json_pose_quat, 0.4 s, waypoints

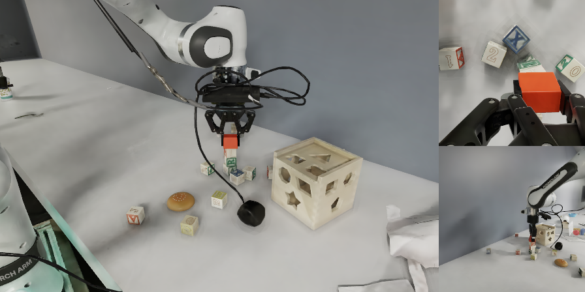R 554 7 107, -1 -1 -100, -75 66 0, 40. Camera 98 -565 467, 52 72 -46, 80 -60 -3
{"arm": {"position": [0.554, 0.007, 0.107], "rotation": [0.004, 0.413, -0.911, 0.001], "gripper": 0.040}}

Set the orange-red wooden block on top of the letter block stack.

{"arm": {"position": [0.552, 0.007, 0.108], "rotation": [0.004, 0.412, -0.911, 0.002], "gripper": 0.060}}
